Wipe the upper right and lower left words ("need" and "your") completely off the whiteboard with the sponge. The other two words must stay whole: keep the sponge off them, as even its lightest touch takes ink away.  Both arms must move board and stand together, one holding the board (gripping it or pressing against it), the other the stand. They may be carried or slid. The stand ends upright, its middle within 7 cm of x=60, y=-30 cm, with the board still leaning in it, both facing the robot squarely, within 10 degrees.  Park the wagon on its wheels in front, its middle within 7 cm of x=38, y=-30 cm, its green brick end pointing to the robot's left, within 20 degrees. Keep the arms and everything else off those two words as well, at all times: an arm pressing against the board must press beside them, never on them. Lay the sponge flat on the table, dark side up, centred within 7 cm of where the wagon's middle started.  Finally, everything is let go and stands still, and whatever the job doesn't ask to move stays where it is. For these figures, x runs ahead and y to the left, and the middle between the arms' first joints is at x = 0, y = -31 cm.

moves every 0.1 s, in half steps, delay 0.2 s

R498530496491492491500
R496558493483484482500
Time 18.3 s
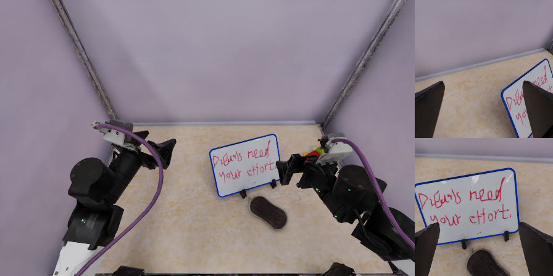C548 R561620336485527595599511512089 L466600346538490592591484461088

R494586489476478472500
R490602485471474468500
R487604484470470466500
R487604484470470466500
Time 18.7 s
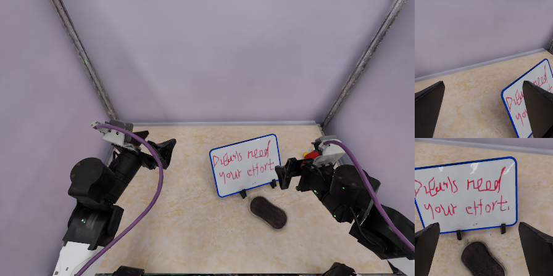C548 R561629335482538591598503518089 L466600346538490592591484461088

R489602483470470466500
R488600482470468466500
R489598483471468468500
R490598482471468468500
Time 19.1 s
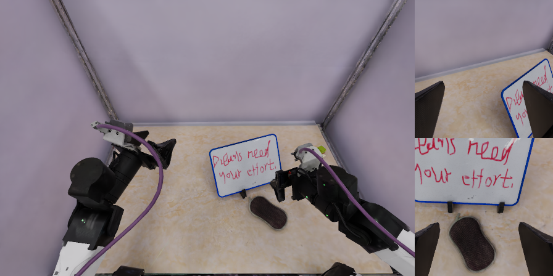C548 R560644333478555581595491531089 L466600346538490592591484461088

R490600482471468468500
R490598482471468468500
R493596483471470468500
R493596483472470470500
